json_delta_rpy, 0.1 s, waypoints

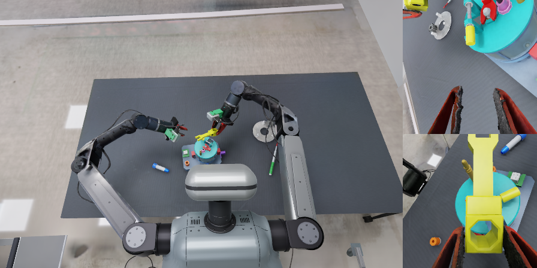R 451 -18 244, -56 46 -69, 81 49 -33, 28. L 469 136 213, 1 -77 -64, -58 51 -63, 27. Camera 23 44 1189, 40 1 -92, -3 -100 -2

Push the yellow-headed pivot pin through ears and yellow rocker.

{"right": {"position": {"x": -3.1, "y": 5.4, "z": -0.2}, "rotation": {"roll": 1.7, "pitch": -4.4, "yaw": 5.1}, "grip": 0.00}, "left": {"position": {"x": -14.4, "y": -10.1, "z": 3.7}, "rotation": {"roll": -6.4, "pitch": 0.3, "yaw": -0.4}, "grip": 0.31}}
